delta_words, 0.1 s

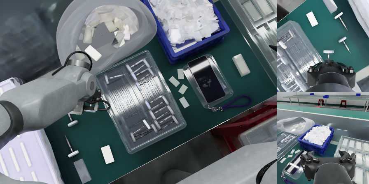R 428 928 371, -64 57 51, 62 0 78, 89. L -159 1070 193, 1 100 0, -99 1 11, 4. Camera 1144, 0 98 20, 100 0 0

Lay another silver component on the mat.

L left 12 down 6 near 3 ccw 7 tipleft 1 close 4
